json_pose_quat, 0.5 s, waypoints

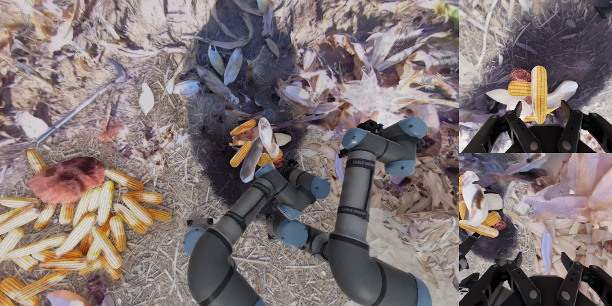R 317 -504 224, -14 13 -98, 0 -99 -14, 87. L 295 -190 127, 35 26 -90, -58 81 0, 87. Camera 214 93 1144, 17 -6 -98, -8 -100 4
{"right": {"position": [0.317, -0.504, 0.224], "rotation": [0.068, -0.995, -0.003, 0.068], "gripper": 0.087}, "left": {"position": [0.295, -0.190, 0.127], "rotation": [0.214, -0.299, 0.927, 0.070], "gripper": 0.087}}

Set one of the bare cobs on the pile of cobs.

{"right": {"gripper": 0.088}, "left": {"position": [0.313, -0.175, 0.054], "rotation": [0.213, -0.300, 0.927, 0.069], "gripper": 0.076}}
